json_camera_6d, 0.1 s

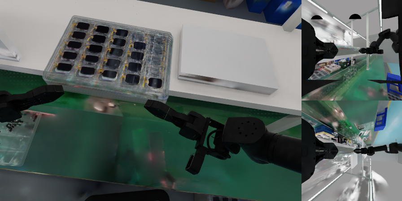R -4 14 546, -89 -44 12, 11 -47 -88, 0. L -283 -31 533, 90 -34 29, -11 46 88, 0. Camera 912, 11 -46 -88
{"right": {"position": [-0.004, 0.014, 0.546], "rotation": [-0.442, 0.767, -0.466, 0.112, -0.468, -0.877], "gripper": 0.000}, "left": {"position": [-0.283, -0.031, 0.533], "rotation": [0.432, 0.820, -0.377, -0.111, 0.463, 0.879], "gripper": 0.000}}

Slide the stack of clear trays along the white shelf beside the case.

{"right": {"position": [0.000, -0.003, 0.555], "rotation": [-0.482, 0.749, -0.454, 0.113, -0.461, -0.880], "gripper": 0.000}, "left": {"position": [-0.281, -0.045, 0.541], "rotation": [0.463, 0.807, -0.366, -0.111, 0.463, 0.879], "gripper": 0.000}}
